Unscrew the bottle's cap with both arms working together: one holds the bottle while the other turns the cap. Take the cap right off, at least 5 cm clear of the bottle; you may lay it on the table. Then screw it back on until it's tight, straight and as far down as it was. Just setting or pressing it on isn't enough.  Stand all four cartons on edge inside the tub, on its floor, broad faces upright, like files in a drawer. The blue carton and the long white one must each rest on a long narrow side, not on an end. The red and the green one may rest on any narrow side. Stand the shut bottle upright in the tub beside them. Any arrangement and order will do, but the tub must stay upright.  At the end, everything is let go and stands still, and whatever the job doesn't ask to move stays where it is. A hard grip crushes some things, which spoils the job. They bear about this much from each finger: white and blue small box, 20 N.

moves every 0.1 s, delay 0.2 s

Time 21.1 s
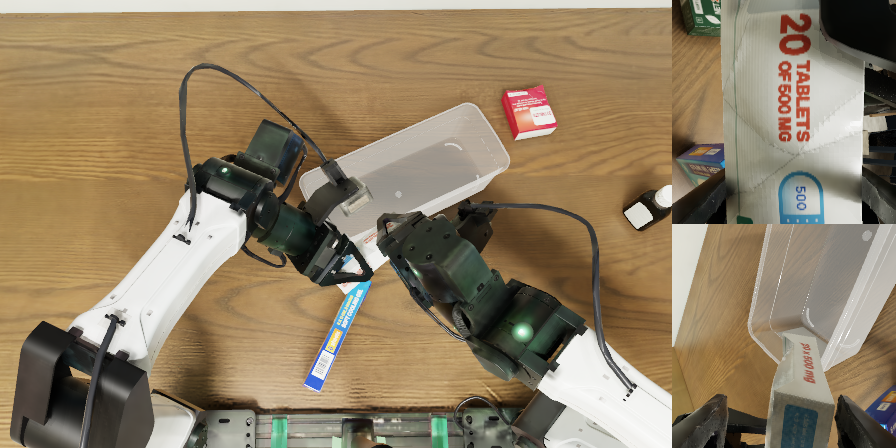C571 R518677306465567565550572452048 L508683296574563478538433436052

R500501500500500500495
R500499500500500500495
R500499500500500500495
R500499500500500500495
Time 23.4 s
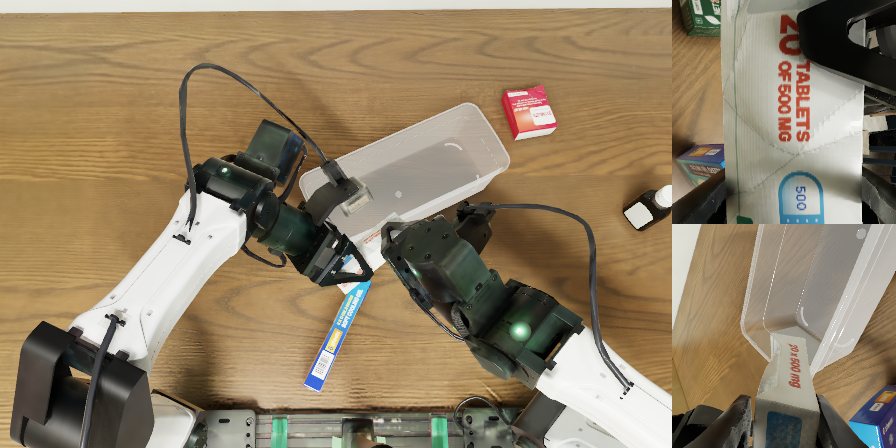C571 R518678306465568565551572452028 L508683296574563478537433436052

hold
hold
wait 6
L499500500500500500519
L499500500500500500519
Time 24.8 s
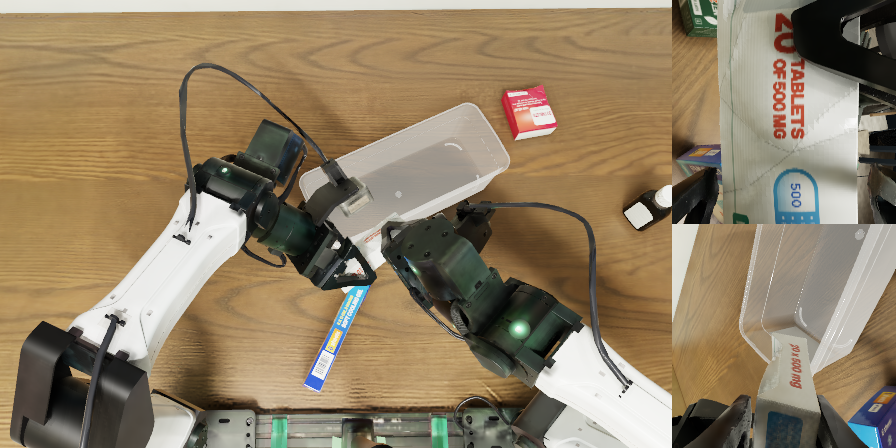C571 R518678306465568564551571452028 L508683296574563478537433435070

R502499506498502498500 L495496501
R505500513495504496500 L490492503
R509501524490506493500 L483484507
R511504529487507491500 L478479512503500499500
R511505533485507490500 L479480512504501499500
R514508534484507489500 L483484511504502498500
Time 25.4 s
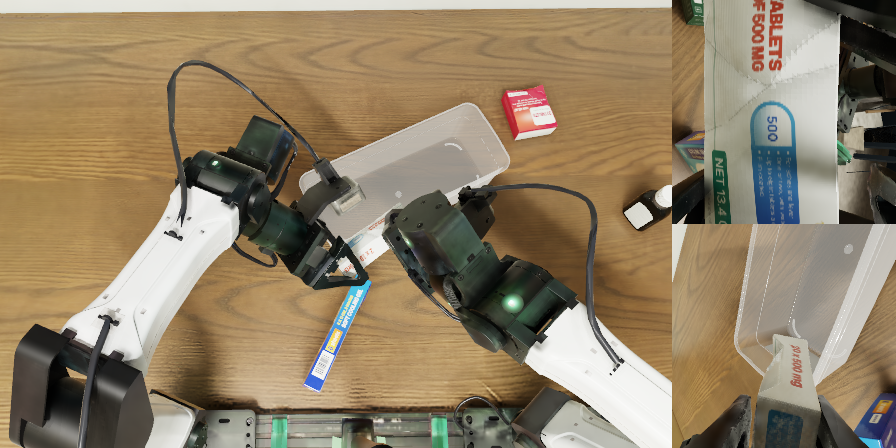C571 R520677312474576559552563442028 L503679296573564476539432438070

R514508536483506490500 L491492509504502498500
R511504535483505493500 L496499508503501498500
R509504535482504495500 L498503506
R509506534481504496500 L498504505
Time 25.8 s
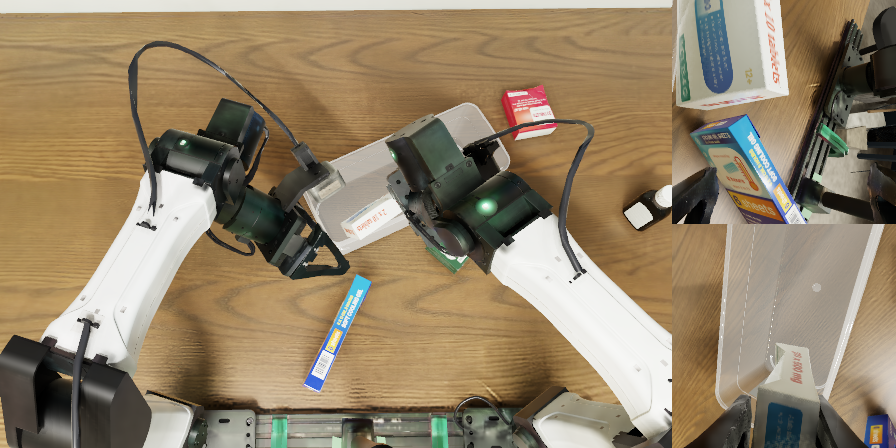C571 R526679324490590543551542425028 L499675297574563478536434434070

R509513533481504497500 L498504505
R509517529482503498500 L498504504
R505516519487501499500 L499504504
R504515514488501500500 L500502503
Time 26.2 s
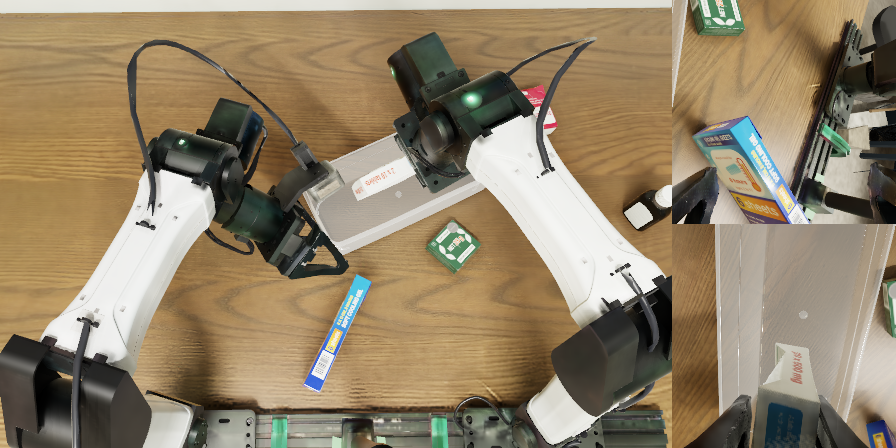C571 R531680336498597524546522414028 L499675298575563478536434434070

R503514511489500500500
R504515513489501501500
R505516510490501500500
R503514506492500500500
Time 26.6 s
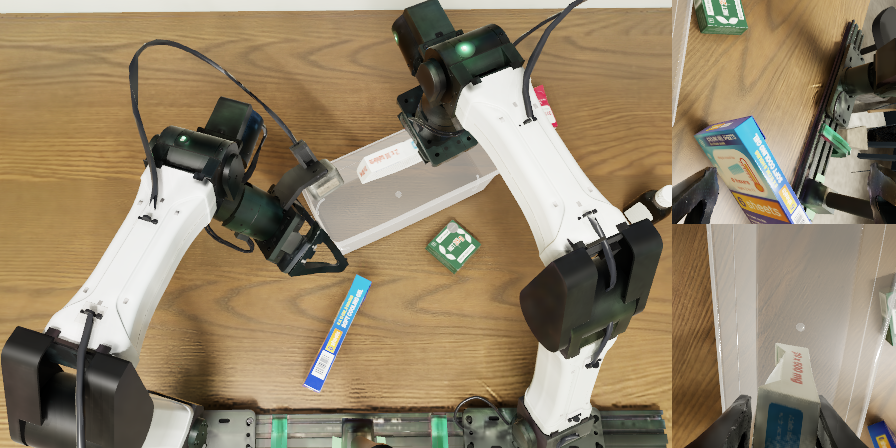C571 R532683341500599513544512411028 L499675298575563478536434435070

R502512504493500501500
R502510504493500501500
R503512504493500500500
R503513505493500500500
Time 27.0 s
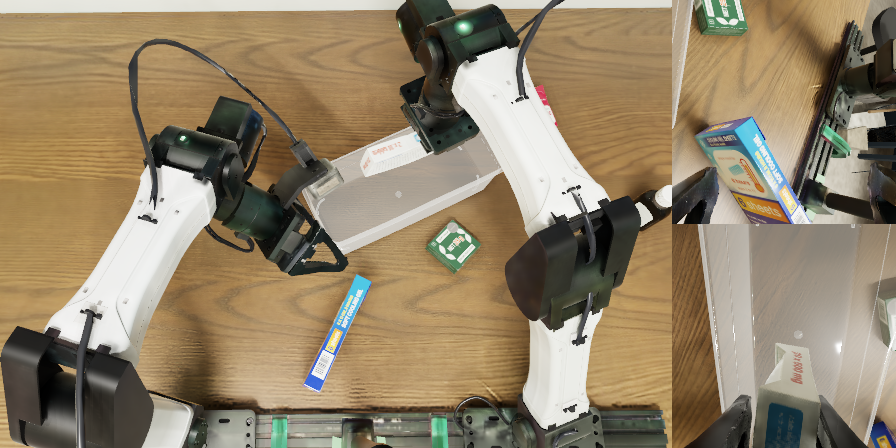C571 R534685344500600507543506410028 L499675298575563478536434435070

R502514504492500500500
R501512502494500501500
R501510500496499501500
R500508498497499501500
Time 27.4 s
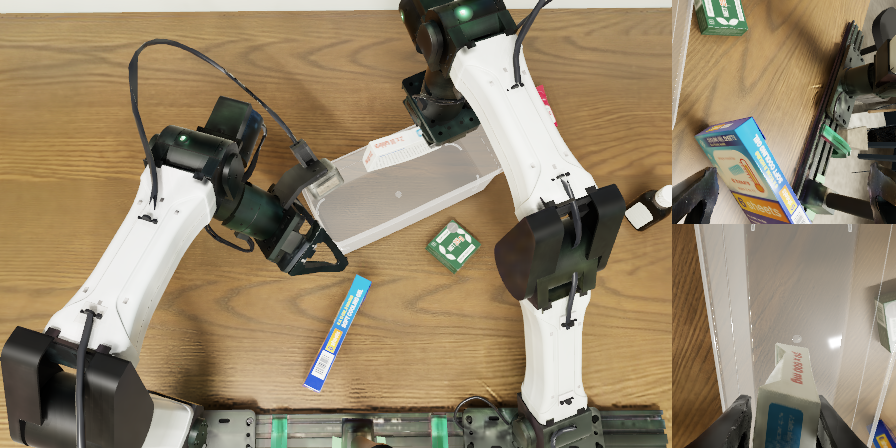C571 R535687346500600502541501409028 L499675298575563478536434435070

R500507498497499500500
R500507498497499500500
R500507498497499500500
R500507498497499500500
R500505498
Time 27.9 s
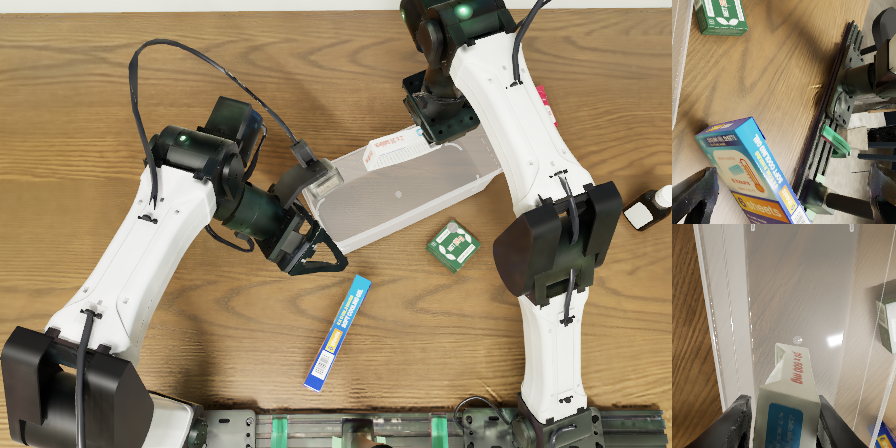C571 R535688346500600501542501409028 L499675298575563478536434435070

R500503499
hold
hold
hold
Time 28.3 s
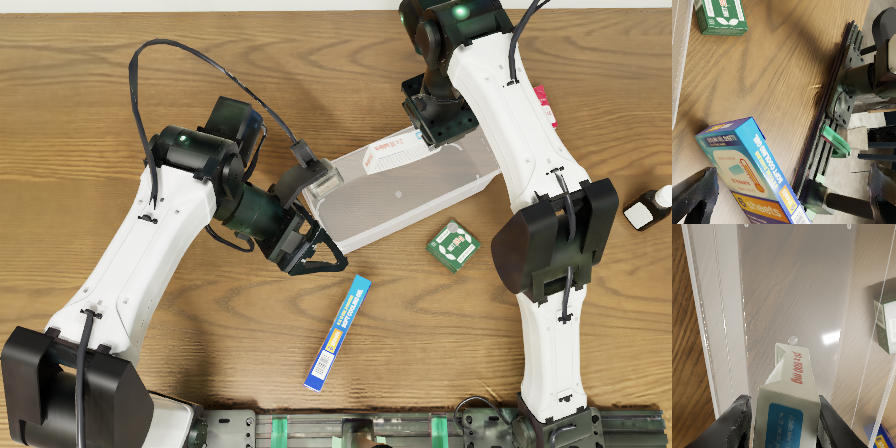C571 R535689345500600499543499410028 L499675298575563478536434435070

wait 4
R502507495498500499500
R503515491496500499500
R503528491496500499500
R502534495
R502534496501500500500
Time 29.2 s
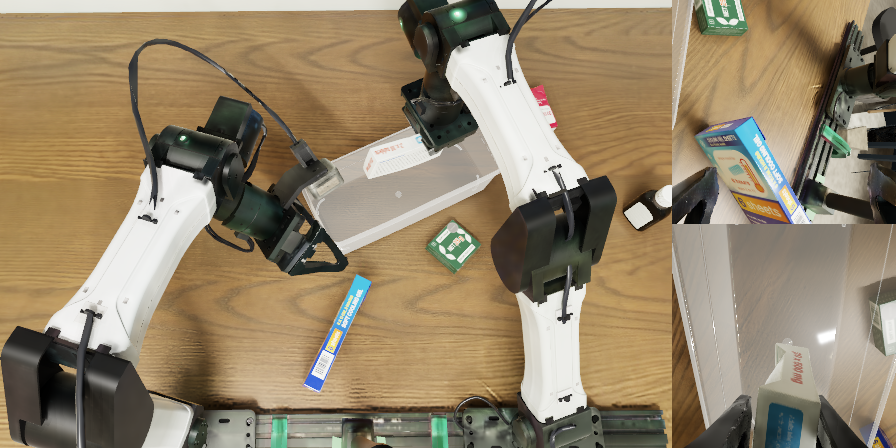C571 R535695344501600495542495410028 L499675298575563478536434435070

R501529496
R502514494
R501508496
R500508498504500501500
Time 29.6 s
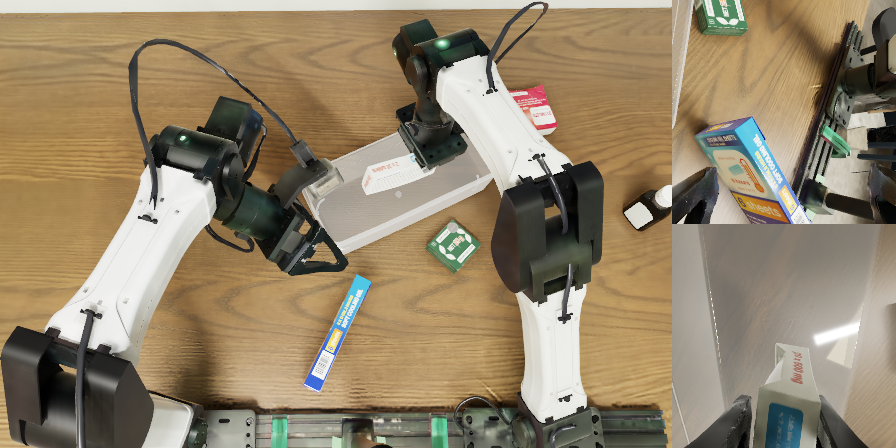C571 R535709344501600493542493410028 L499675298575563478536434435070

R501507498503500501500
R501505496
R501503498
R501503497
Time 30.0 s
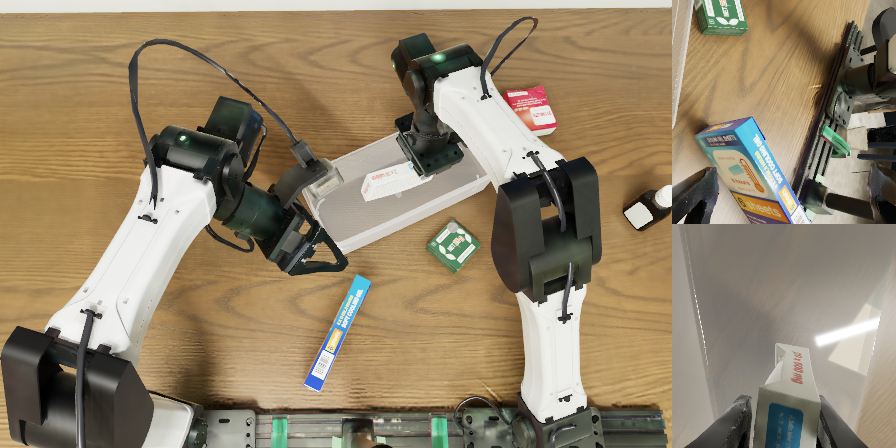C571 R535714345501600495542495410028 L499675298575563478536434435070

R501503496
R501501496
R501502497
R501503498502500501500
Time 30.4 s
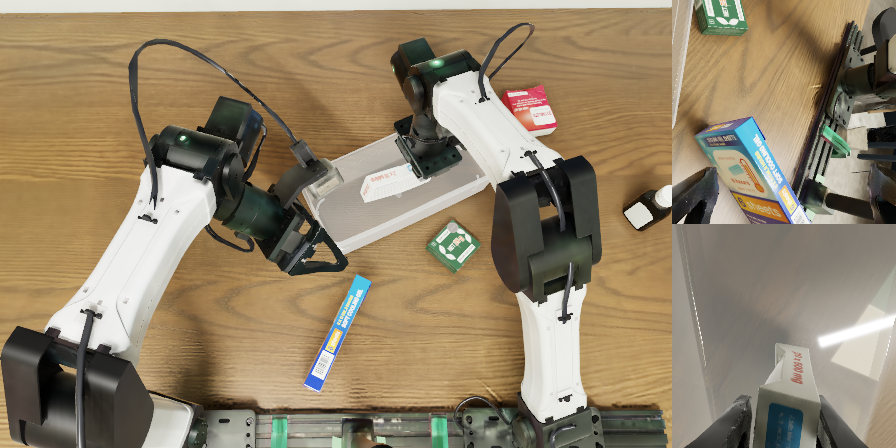C571 R535717345500600496542496410028 L499675298575563478536434435070

R501505498
R501505496
R501505496501500500514
R501505496501500500511
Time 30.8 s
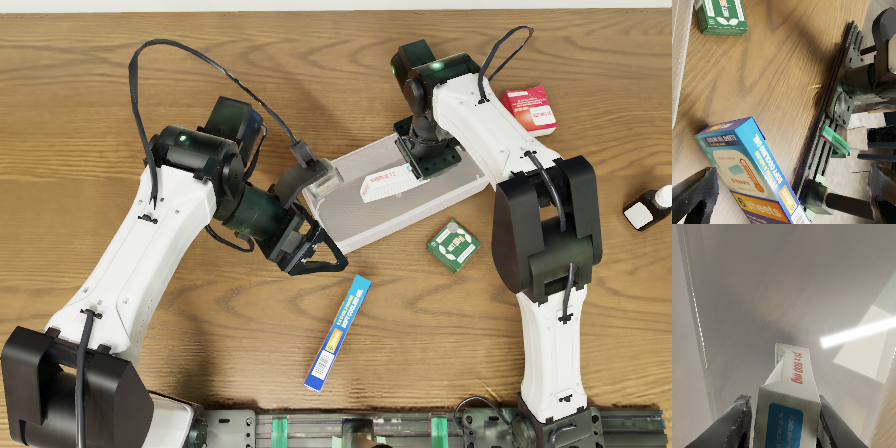C571 R535717345500600497542497409028 L499675298575563478536434435070

R502502495500500500505
R502500496
R501500496
R501500496
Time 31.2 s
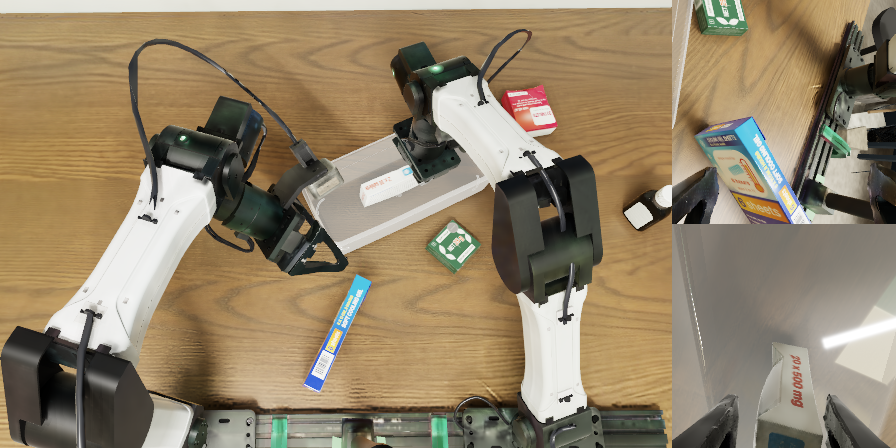C571 R535718345500600498542498409039 L499675298575563478536434435070

R501498497
R500495499
R500495499
R500496499
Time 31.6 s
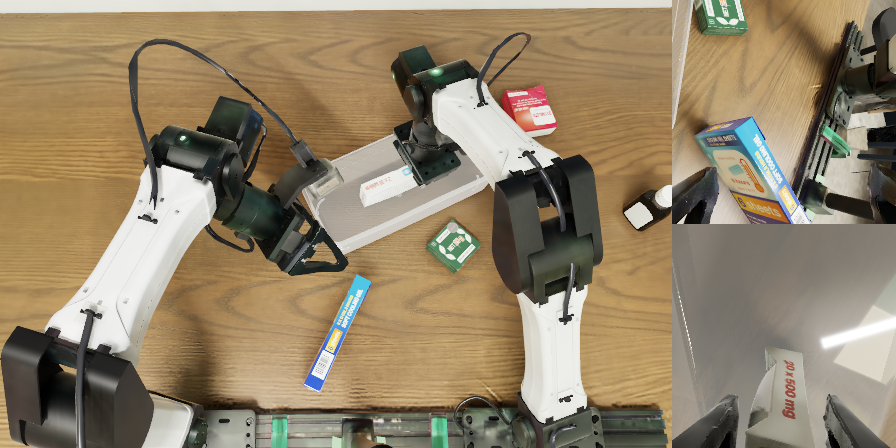C571 R535720345500600497542497409039 L499675298575563478536434435070

R500496500
R500496501
R499496502
R499497502
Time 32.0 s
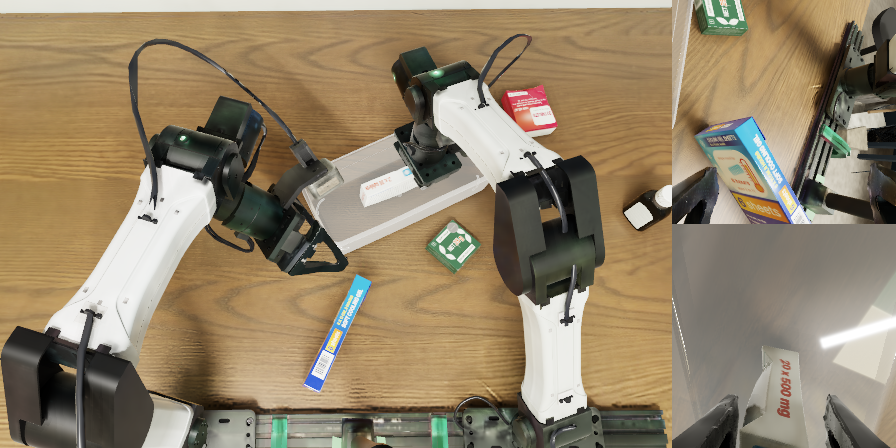C571 R535719344500600497542497409039 L499675298575563478536434435070

R499498501
R499498501
hold
hold
hold
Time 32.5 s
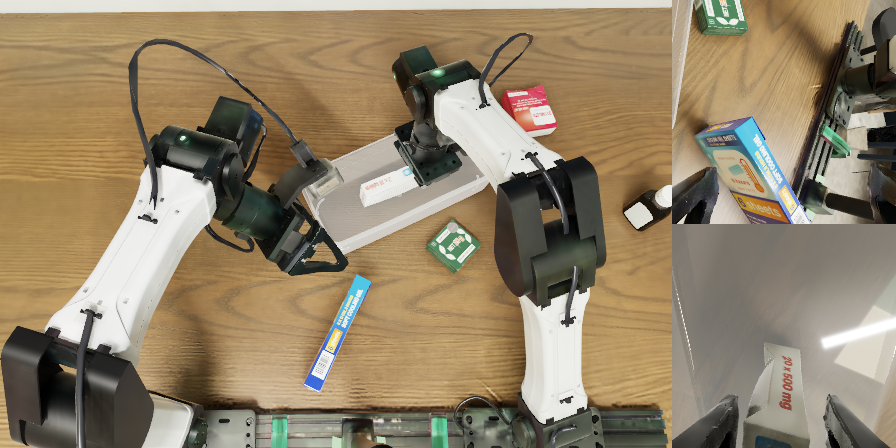C571 R535719344500600497542498409039 L499675298575563478536434435070

hold
R500495501
R499491501502500500500
R499483503504500501500
R499477503505500501500
R500469501507500502500
R500464501508500502500
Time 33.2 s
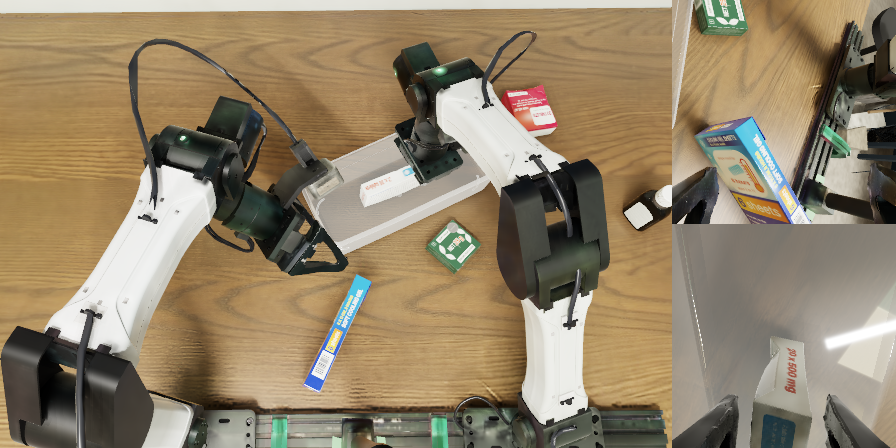C571 R535714345498600501542502409039 L499675298575563478536434435070

R501456498509500503500
R501452497510499503500
R504457492508496503500
R506465488506492502500
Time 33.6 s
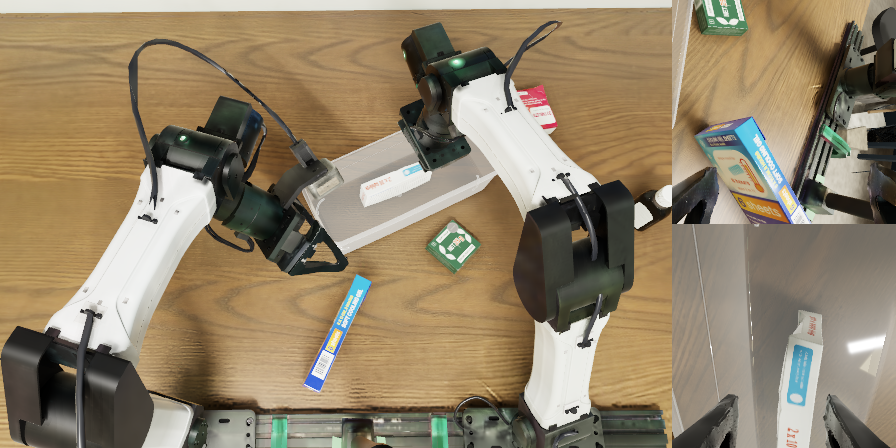C571 R534699347494599515542516411039 L499675298575563478536434435070

R511481481503486501500
R514492476502480500500
R515498473501476499500
R513497475503473500500
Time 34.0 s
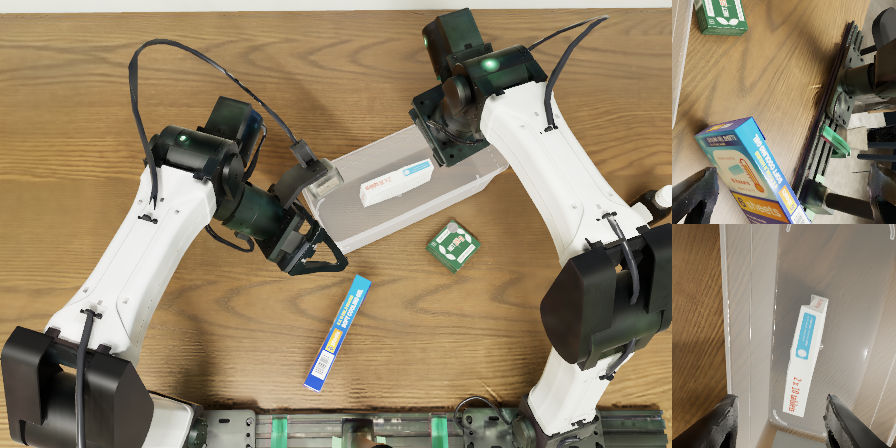C571 R537687342489597522550525417039 L499675298575563478536434435070

R512497476504472500500
R512497475504472500500
R512497475505471499500
R512497475505471499500
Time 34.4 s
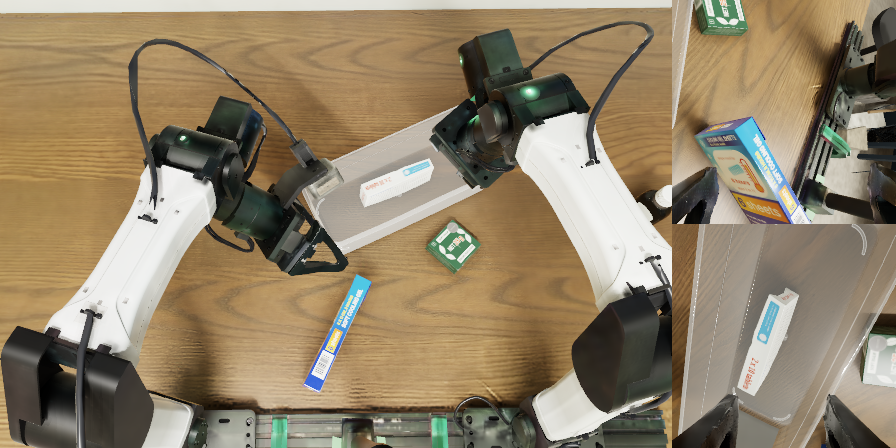C571 R542684334484596524569529433039 L499675298575563478536434435070

R511497475506471499500
R511497475507471499500
R511498475508471499510
R511498475509472499510
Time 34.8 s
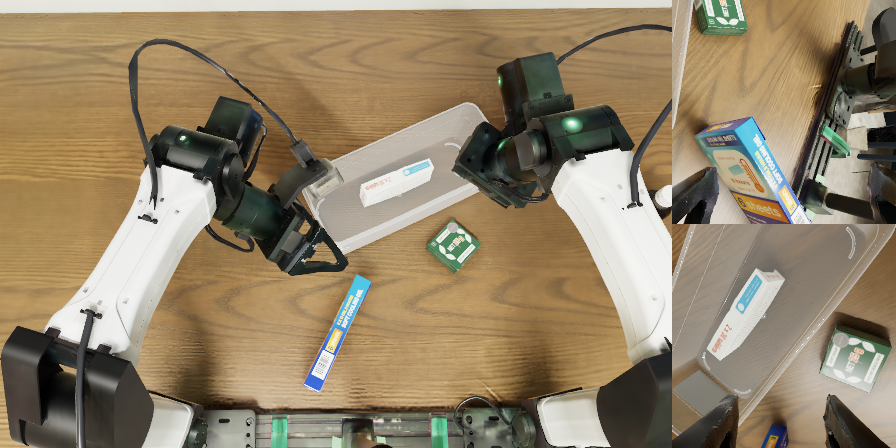C571 R547681325478594526584532456039 L499675298575563478536434435070

R509505478509472499512
R506511481509472498508
R503522485509472498511
R502528486509472497508
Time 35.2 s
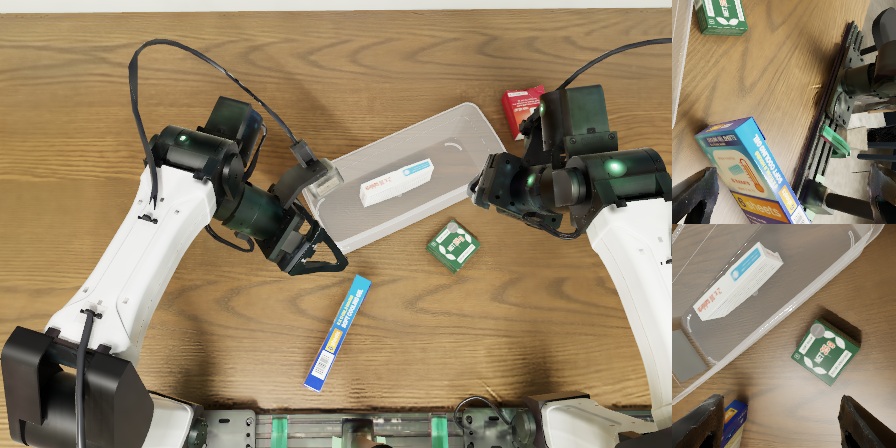C571 R552679317472591531592535482056 L499675298575563478536434435070

R501532486509473497511
R501532487509473497508
R501531487510473497511
R501531486511474497508
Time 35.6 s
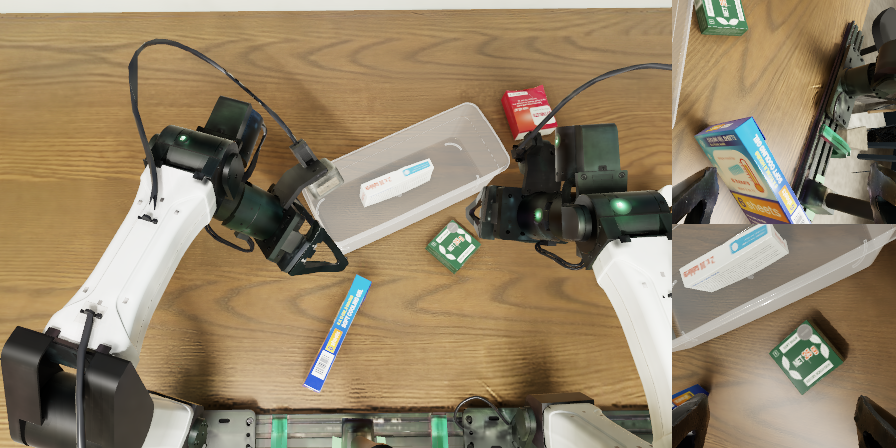C571 R554688314467588535594531510070 L499675298575563478536434435070

R500531486511474496511
R500531485511474496508
R500531486512475496511
R499529486512476496508
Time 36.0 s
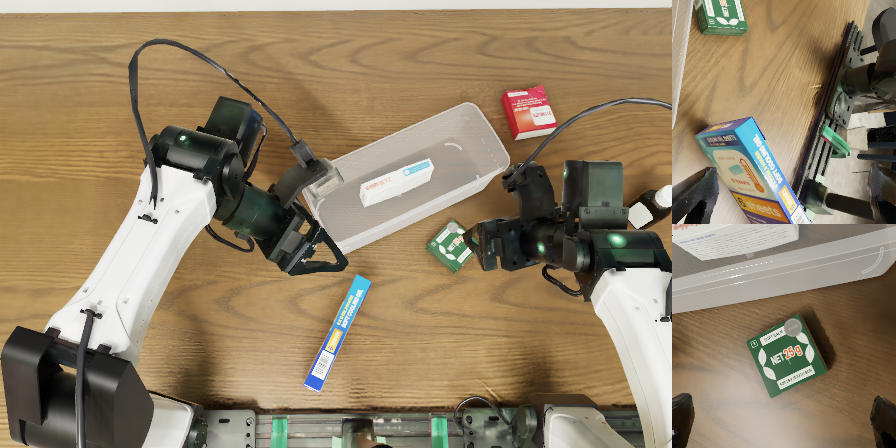C571 R556697311463584540590523536085 L499675298575563478536434435070

R497521488508481497500
R497518490506484498500
R498517492506486498500
R498518491505488499500
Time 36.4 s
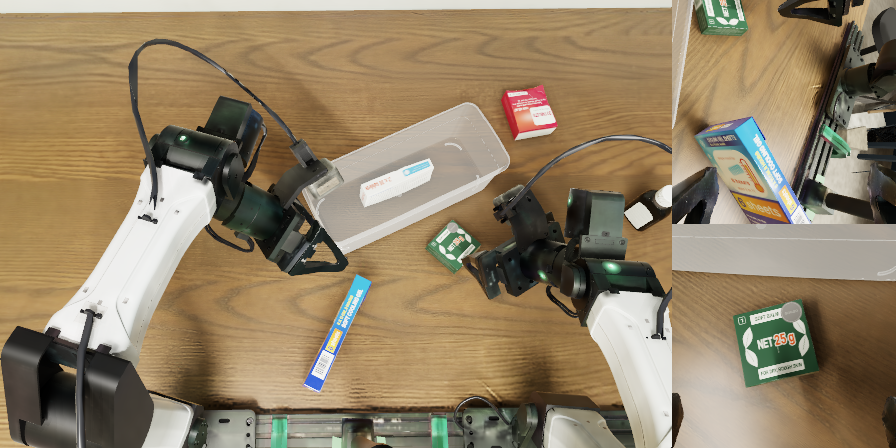C571 R557703308460581543583512554092 L499675298575563478536434435070

R497516491504489499500
R497512492502492500500
R497511493502492500500
R497512493502493500500
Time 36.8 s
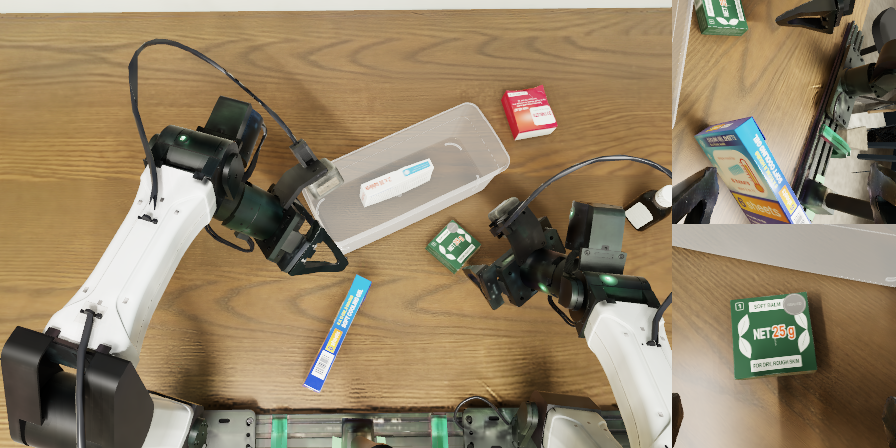C571 R557707306459579544578505563092 L499675298575563478536434435070

R497514492502493500500
R497513492501493501500
R497510494500495502500
R497507495499496502500
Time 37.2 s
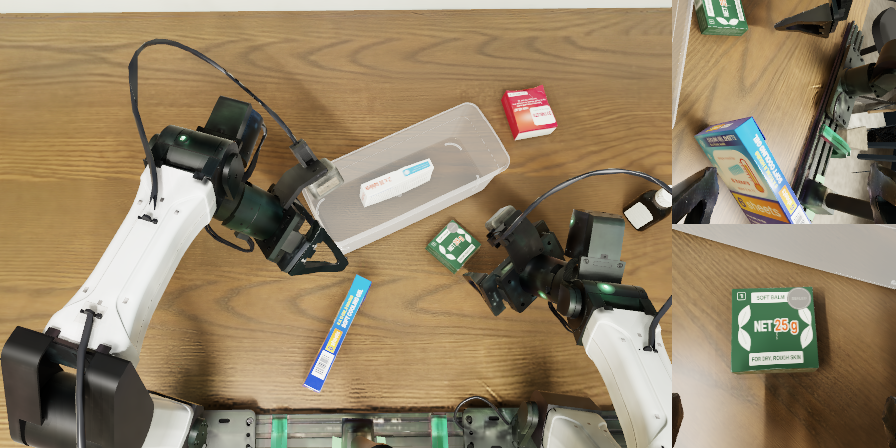C571 R558709305458578546574500567092 L499675298575563478536434435070

R496507495498497503500
R496507495497498503500
R496507495497499503500
R496507495497499503500
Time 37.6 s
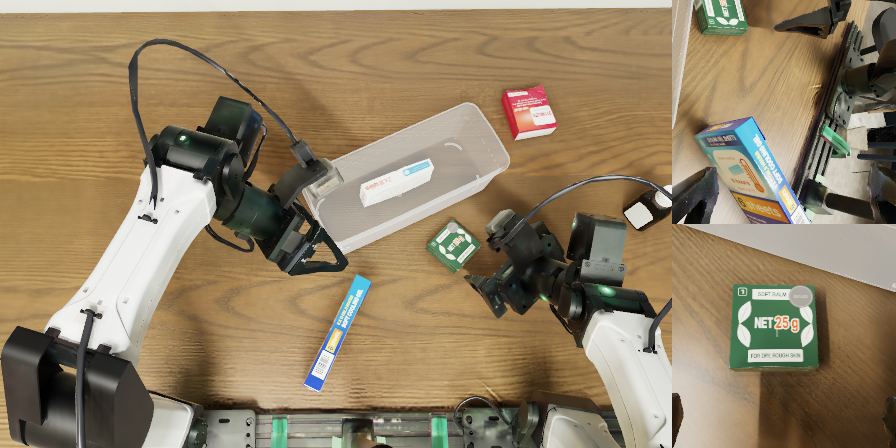C571 R558709305457577547572498569092 L499675298575563478536434435070

R497506496497499502500
R498505497497499502500
R499503498
hold
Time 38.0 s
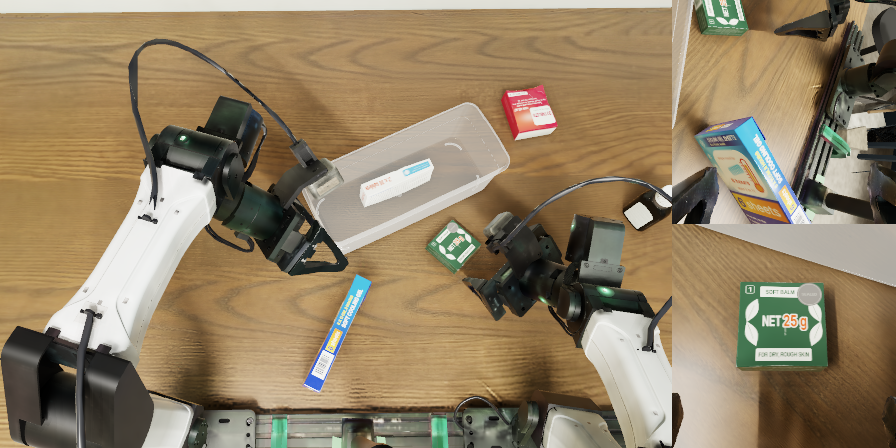C571 R557711304455577545572501570092 L499675298575563478536434435070

hold
hold
hold
R497507498497500500500
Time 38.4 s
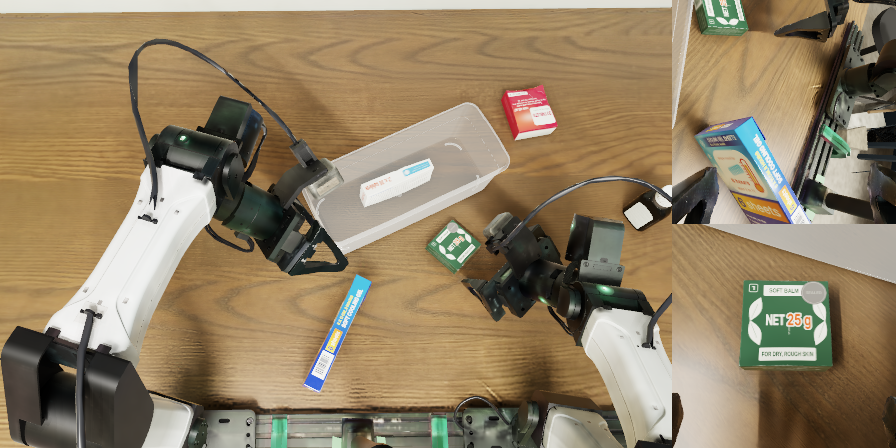C571 R557711304455577544571502570092 L499675298575563478536434435070

R493514497494499500500
R489521502495499500500
R487524509497498500500
R491518505
R493517504497501499500
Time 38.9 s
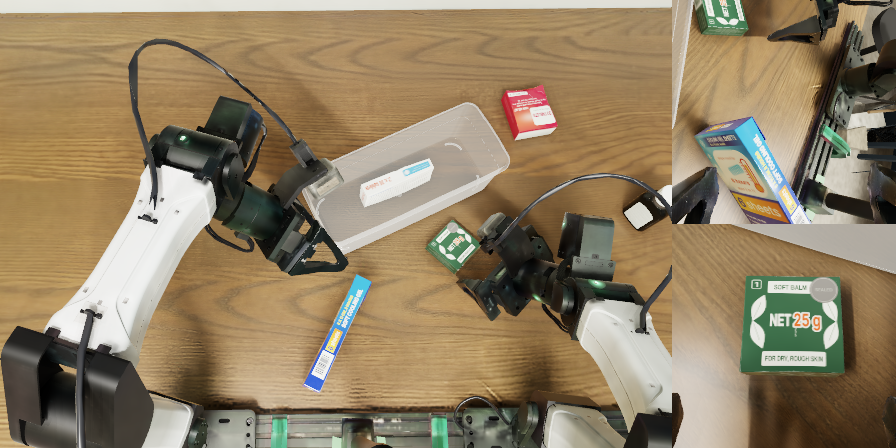C571 R554716306452578541570504572092 L499675298575563478536434435070

R493515507
R494513505498501498500
R495513502497502498500
R495511504499502497500
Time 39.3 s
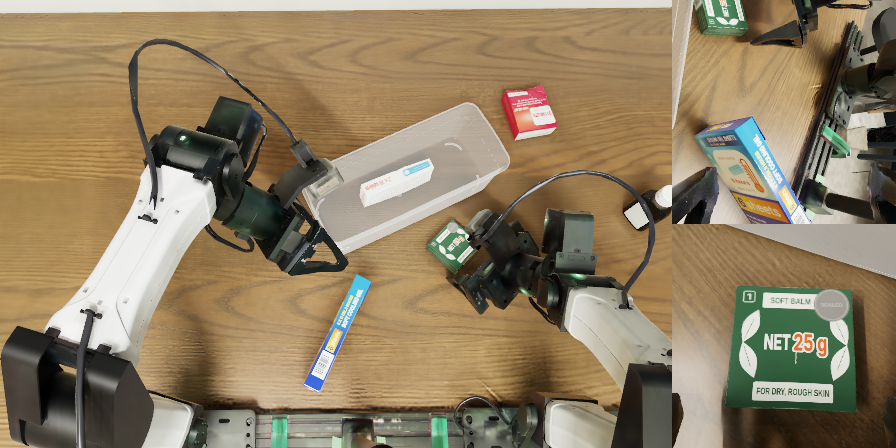C571 R552721308452578540569506572092 L499675298575563478536434435070

R495512504498502497500
R497510501498502498500
R499506503500502498495
R499503506502502498495
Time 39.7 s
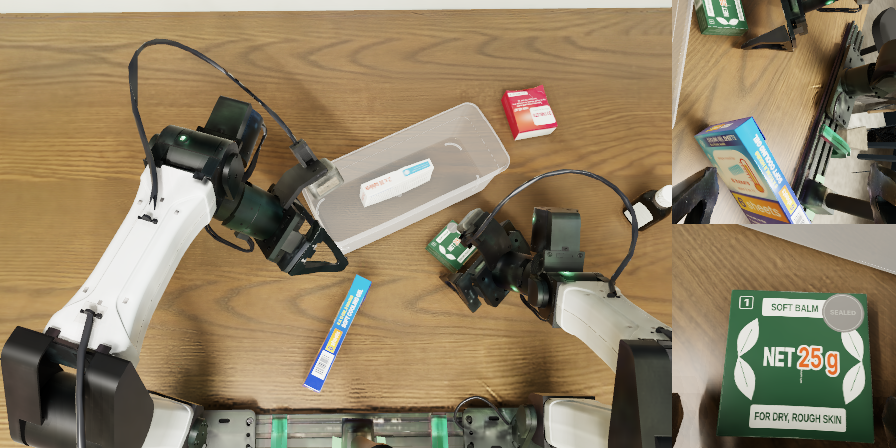C571 R550723309452578539569506572092 L499675298575563478536434435070

R498503508502501498494
R497504507502501498495
R498504506
R499503504501501498494
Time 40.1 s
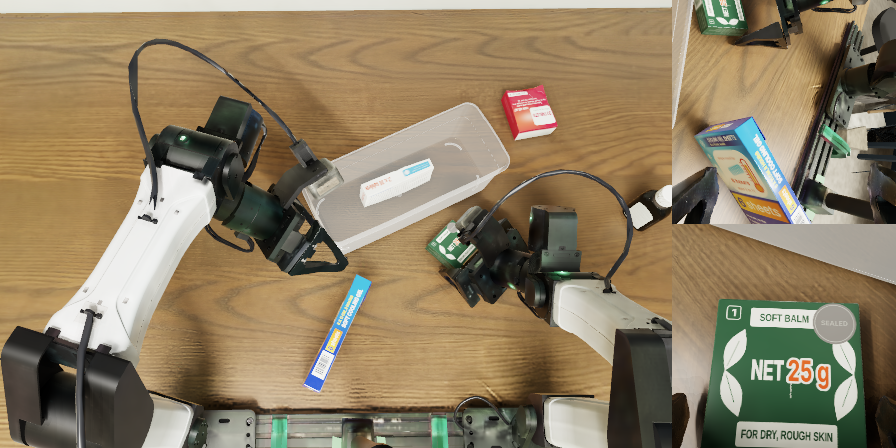C571 R550724312452577542569503572084 L499675298575563478536434435070

R500503501500502498495
R499502501500501498494
R499502500499501498494
R499502501499501498494
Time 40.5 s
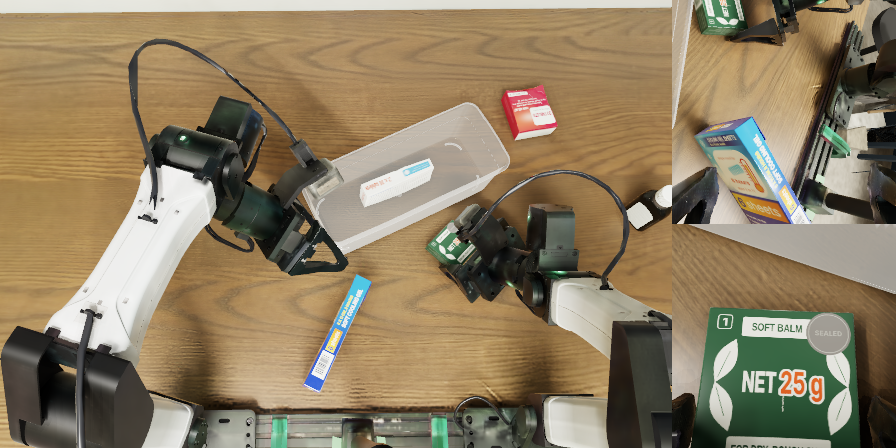C571 R550724312452577543569503572077 L499675298575563478536434435070

R500501501500501498494
R501501501500501499494
R501500501500501499494
R500500501500500500494
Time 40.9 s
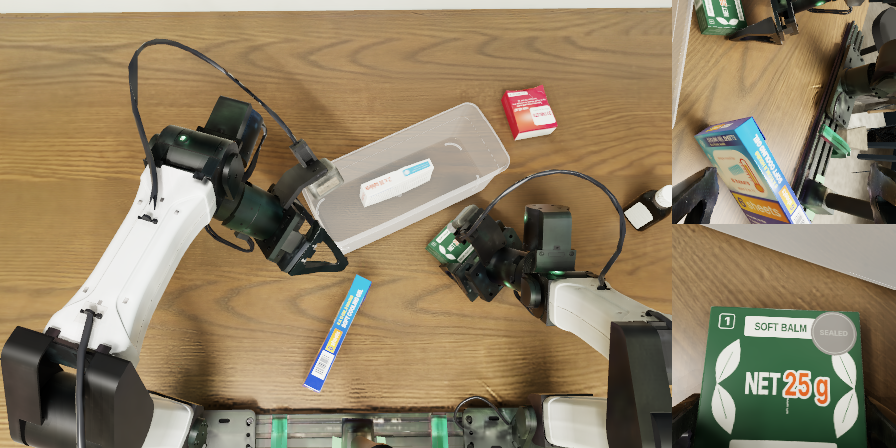C571 R549724312454578543570502572068 L499675298575563478536433435070

R500499501500500500494
R500499501500500500494
R500499500500500500494
R500499500500500500495
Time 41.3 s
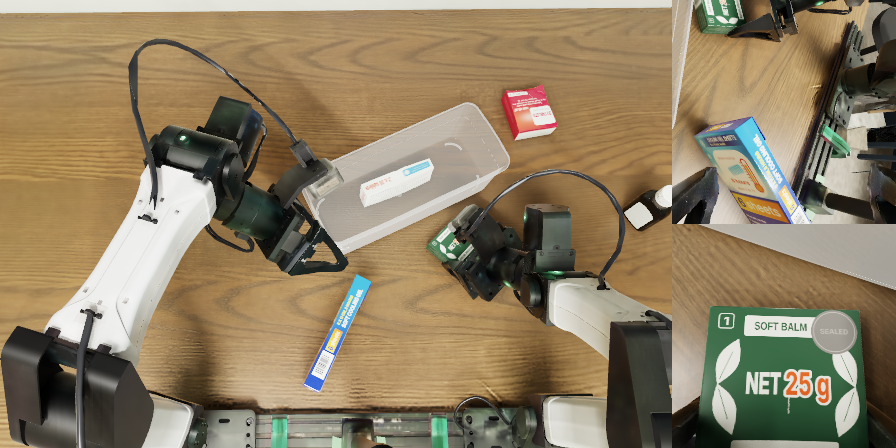C571 R550724312454578543570502571062 L499675298575563478536433435070

R500499501500500500495
R500499501500500500507
hold
hold
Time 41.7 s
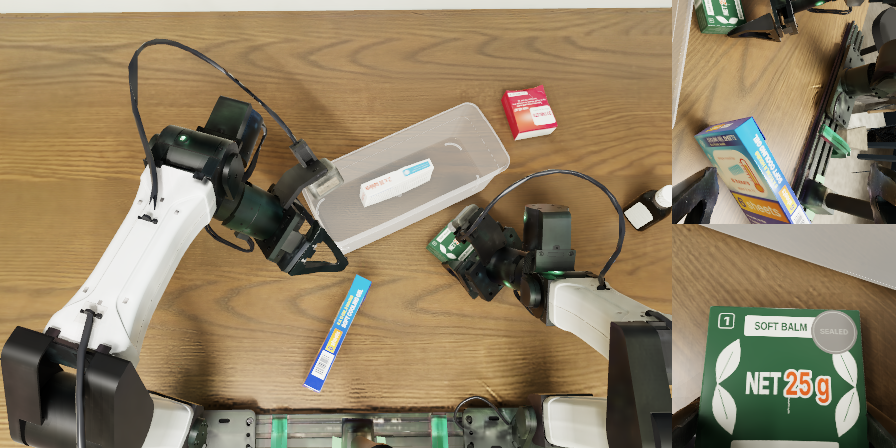C571 R550724312454578543570502571062 L499675298575563478536433435070

hold
R499491499502500500500 L507501502496501500500
R499483498504500500500 L515501504492501499500
R498468498508500501500 L527501507487502498500
R497457499512500502500 L536499506483502496500
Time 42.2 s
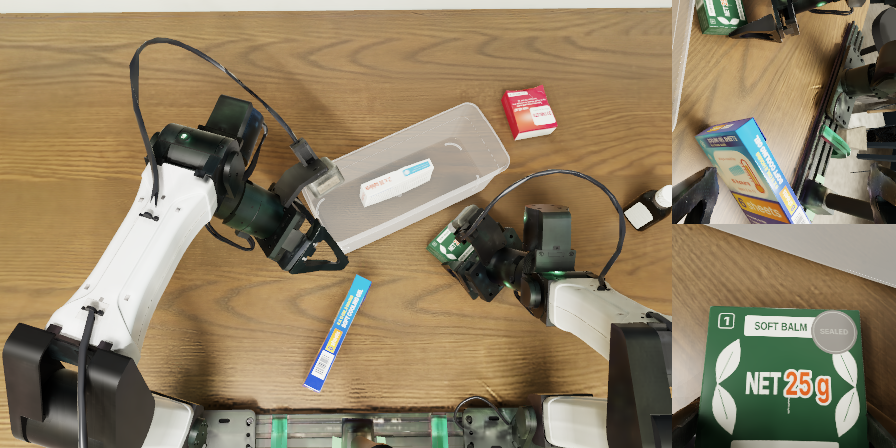C571 R550723311454578542570502571062 L499676300574562476537432437070

R497464499511500502500 L530498503486502496500
R495465498511499504500 L528497502486501497500
R493465494510499507500 L528495502486501497500
R491458493512499509500 L531496504485501497500
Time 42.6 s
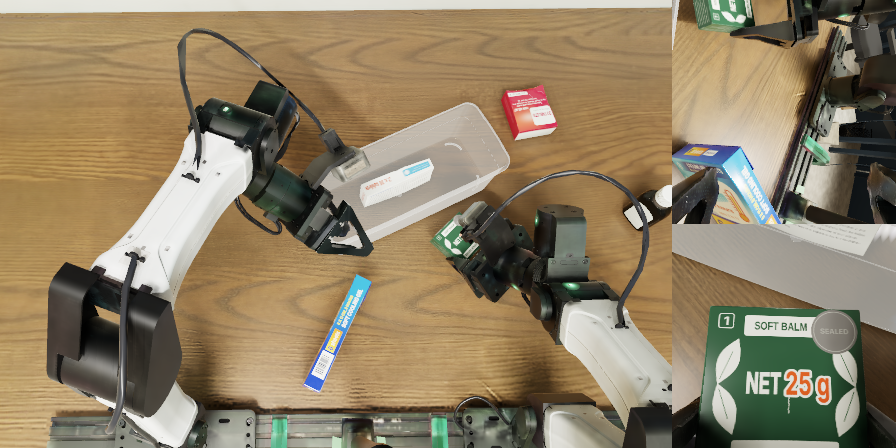C571 R549712311454573551571495571062 L508677303575557466535422447070

R485457488514497511500 L528498502486501498500
R481461483513495512500 L525497502488500498500
R480468481511494512500 L521496500490500498500
R478477478509491511500 L515496499493500498500
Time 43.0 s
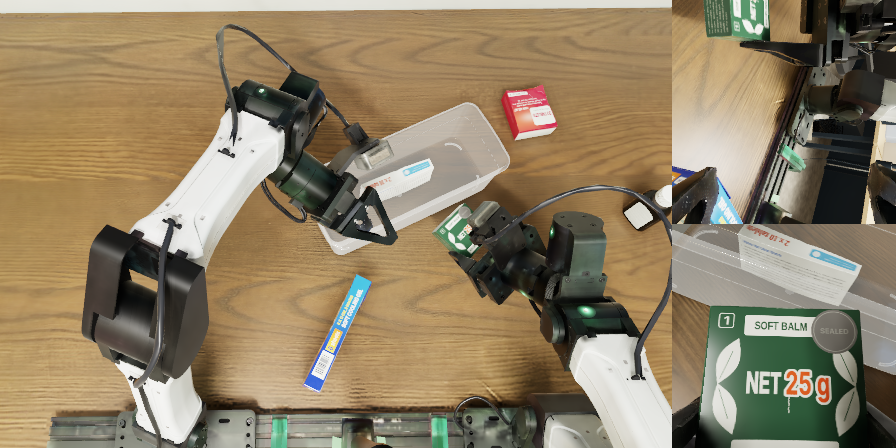C571 R547697310450561562571488570062 L516677305575551458533416458070

R478485477507490510500 L509497497495500499500
R478491477505490509500 L506498497497501499500
R481493480504491507500 L505498497
R485495484503493506500 L505499497
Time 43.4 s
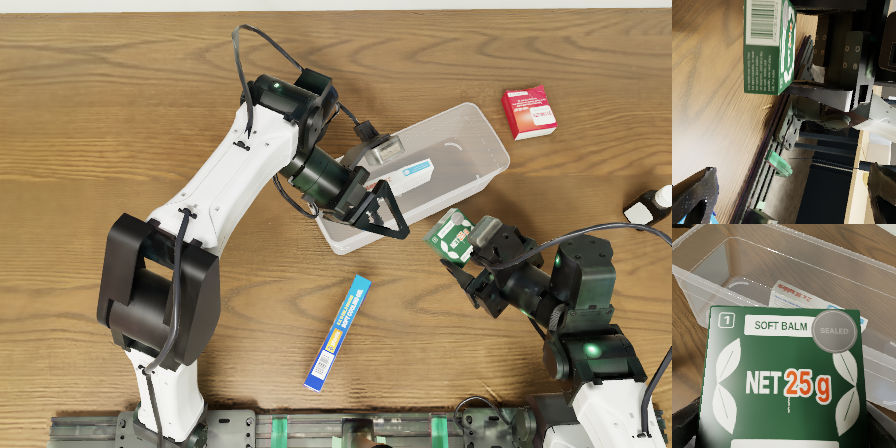C571 R541690304440549563567486573062 L518677305576548456533413462070

R487496487503493505500 L505499497
R489499488502494505500 L504499497
R490499488502494504500 L503499498
R490497489503494504500
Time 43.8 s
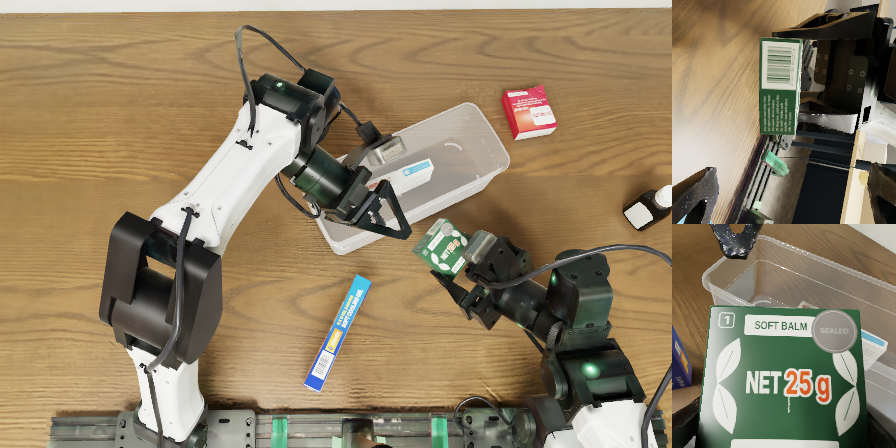C571 R537688301435545562563486576062 L519677305576547455532413463070

R490496490503494504500
R490498490502494504500
R492499492502495503500
R494499494502496503500
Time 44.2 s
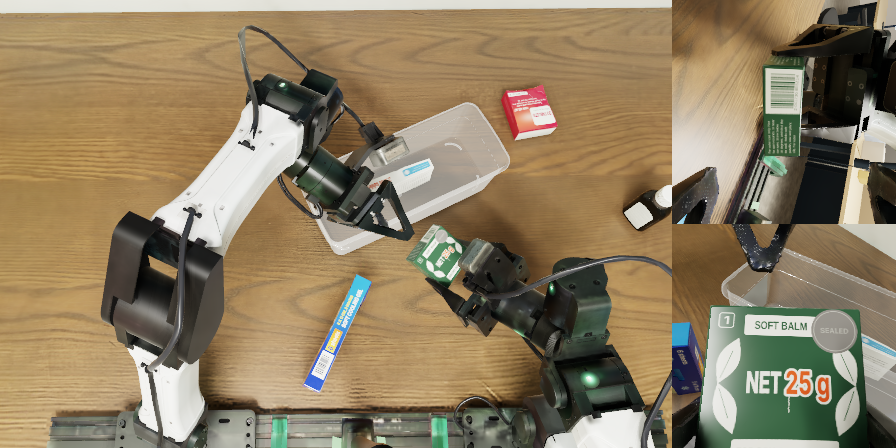C571 R535687298432542560561486578062 L520676304576547454532413463070

R496499496502497502500
R496500496501497502500
R496500496501497502500
R497500496501497502500
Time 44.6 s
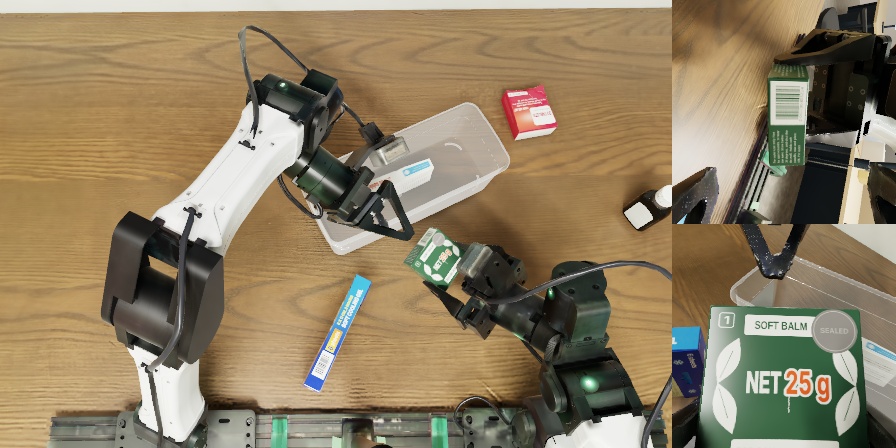C571 R535687298431540560560485579062 L520676304576547454532413463070

R497500497
R498499499
R500500500
hold
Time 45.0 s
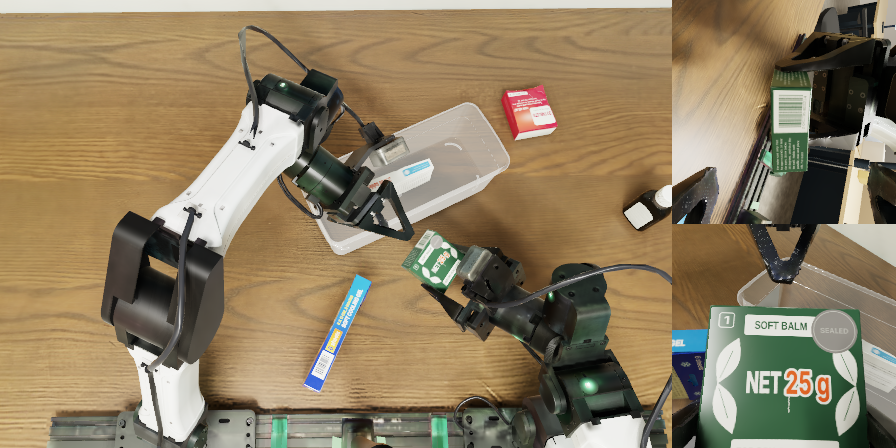C571 R534686297429539559558486580062 L520676304576547454532413463070

hold
hold
hold
L504503496
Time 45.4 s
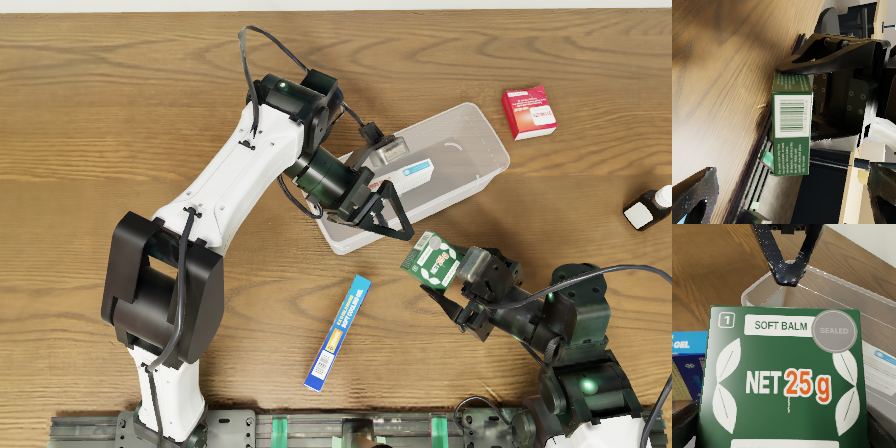C571 R533686296428538558557486581062 L520676304576547454532413463070

L509506492
L514510486500500500500
L512511481497499501500
L508505482496498502500
L506498485497497501500
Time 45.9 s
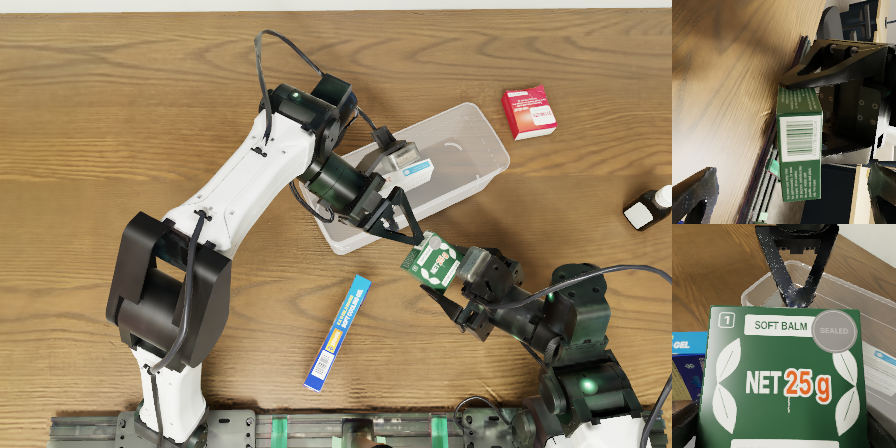C571 R533686296428538558557486581062 L525681303575547454529413459070

L505495488498497501500
L504496488498498501500
L503498489498498501500
L500497490
